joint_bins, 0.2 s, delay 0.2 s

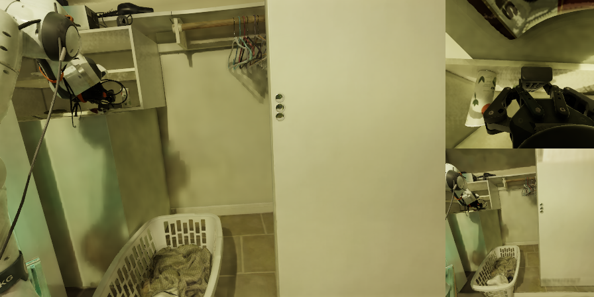R joints 15 23 44 -92 -48 154 39, 654 -495 846, 56 -52 -65, 68 73 0, 53. Camera -591 -78 833, 70 -68 -22, -71 -70 -9

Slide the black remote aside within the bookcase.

127 128 129 128 128 128 128 254
